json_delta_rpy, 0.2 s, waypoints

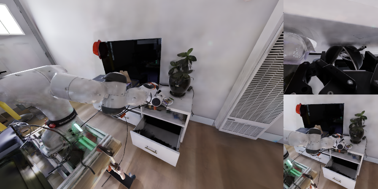R 726 -294 514, 83 28 -48, -32 95 0, 84. Camera -98 -589 1121, 72 44 -54, 48 -87 -7

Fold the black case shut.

{"arm": {"position": {"x": 12.2, "y": 1.9, "z": -6.2}, "rotation": {"roll": 0.4, "pitch": -0.2, "yaw": 0.7}}}
